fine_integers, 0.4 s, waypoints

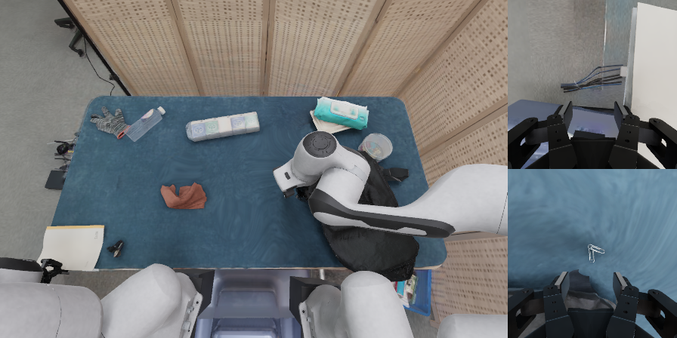R 376 -127 81, 0 -1 -100, 88 47 0, 52. L 11 620 23, -8 -2 -100, 99 11 -8, 50. Camera 134 2 851, 36 2 -93, 8 -100 0
37631,-12722,8106,16206,26883,-101,5209,1131,61985,2283,-20666,-23075,1072,4994

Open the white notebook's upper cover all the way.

37578,-12748,8047,16156,26896,-27,5231,911,62553,1515,-20719,-22862,780,5018
